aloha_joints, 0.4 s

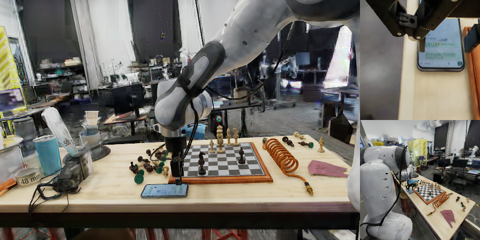R joints 16 8 14 -127 -3 136 -35, 469 273 54, -1 0 -100, 92 -40 -1, 56. Camera -217 432 441, 94 -25 -24, -28 -95 -10
[0.283, 0.141, 0.246, -2.217, -0.048, 2.365, -0.604, 0.64]

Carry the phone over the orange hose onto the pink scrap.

[0.326, 0.243, 0.262, -2.067, -0.087, 2.316, -0.525, 1.00]
